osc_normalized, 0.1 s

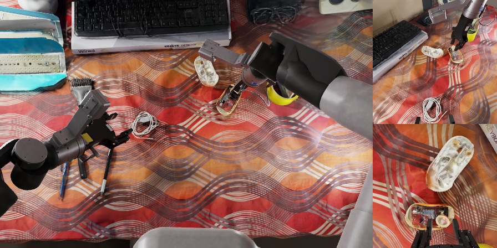R 494 -121 47, 9 14 -99, 83 -56 0, 34. L 364 180 172, 46 -53 -71, -75 -66 1, 48. Camera 126 23 1100, 25 0 -97, -2 -100 0

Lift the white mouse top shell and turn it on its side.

[0.032, 0.048, 0.067, 0.003, -0.011, -0.086, -0.93, 0.000, 0.000, 0.000, 0.000, 0.000, 0.000, -0.37]
